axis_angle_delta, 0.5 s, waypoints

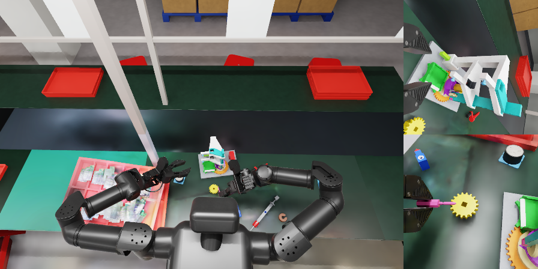R 286 -62 88, -7 47 -88, 29 -83 -47, 12. L 422 139 173, 54 -65 -53, -77 -64 0, 45. Camera -89 12 1319, 53 3 -85, 3 -100 -2

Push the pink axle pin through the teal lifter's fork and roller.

right position: 6.4 -1.3 -0.8; rotation: 0.81 0.24 -0.53 11.5; gripper: 0.0
left position: -0.1 0.0 -0.1; rotation: -0.24 -0.75 0.62 0.1; gripper: 4.6
